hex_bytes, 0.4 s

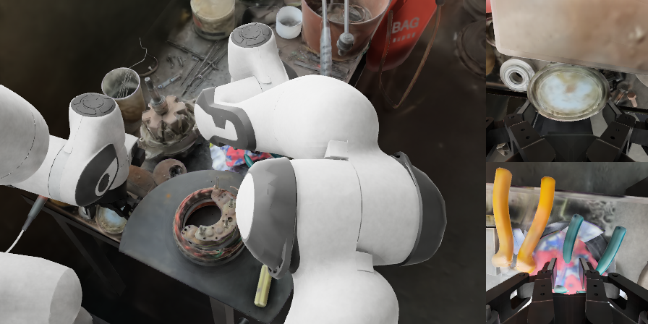R 33 1030 614, 6 100 -3, -39 -1 -92, 28. L -267 1045 436, -9 98 -20, 95 2 -32, 81. Camera 1102, 0 88 48, 100 0 0

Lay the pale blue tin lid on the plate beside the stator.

84B80A658800800800AAF7A27FE6F18067E38002A8
